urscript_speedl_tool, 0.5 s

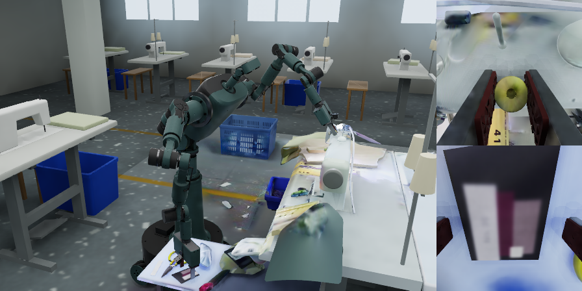R -131 1045 1337, 0 100 1, -56 -1 83, 81. L 549 562 1727, 53 82 -19, -34 0 -94, 18. Base. Head 5 60. Camera 806, 0 34 94, 100 0 0

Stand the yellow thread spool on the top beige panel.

speedl(in_tool([0.001, -0.001, -0.046, 0.00, 0.00, 0.00]), a=5) # right
rq_move(29) # right
speedl(in_tool([0.014, -0.001, -0.044, 0.00, 0.00, 0.00]), a=5) # left
rq_move(234) # left
set_base([0.000, 0.000, 0.000])
set_head([0.00, 0.00])
